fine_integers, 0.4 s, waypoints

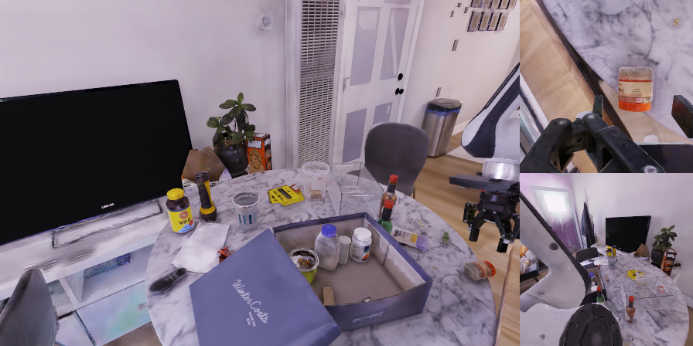R 203 -183 99, -12 39 -91, 79 -52 -32, 67. Camera 249 586 600, 65 -61 -45, -70 -71 -5
20347,-18309,9873,-24273,-12476,-1011,6709

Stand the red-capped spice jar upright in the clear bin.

19688,-16730,2456,-24350,-12350,-934,6666
